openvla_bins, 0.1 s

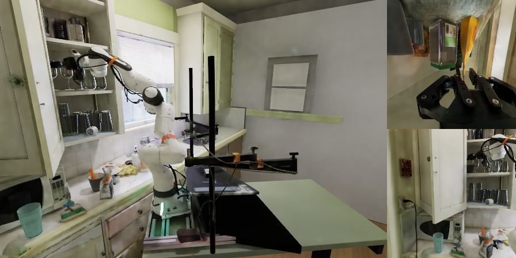R -835 -345 1067, -76 29 -58, 64 19 -74, 27. Camera 715, 0 -97 -23

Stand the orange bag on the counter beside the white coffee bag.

128 128 128 128 128 127 80
